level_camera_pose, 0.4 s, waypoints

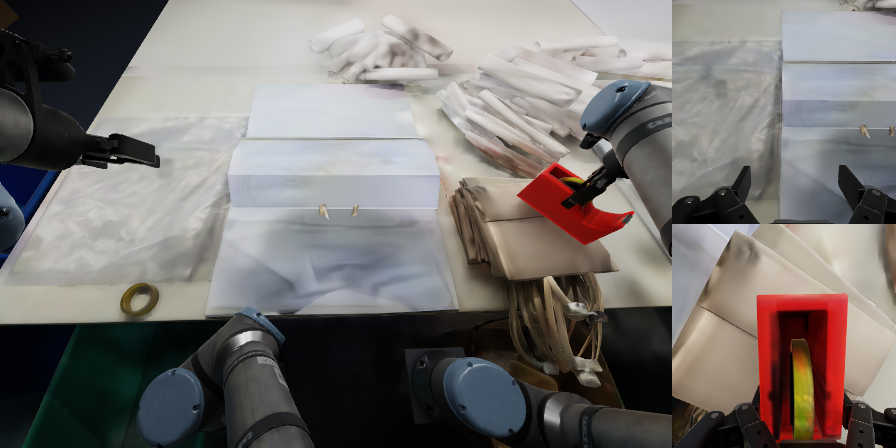R 598 507 347, 0 100 -1, 78 1 63, 68. L -347 328 291, 1 87 49, 100 -1 1, 87. Camera 751, 1 88 47, 100 -1 0
R650627337500600499578501563068 L413582323501587549600499501087

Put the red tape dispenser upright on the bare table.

R650626337500600500578501562028
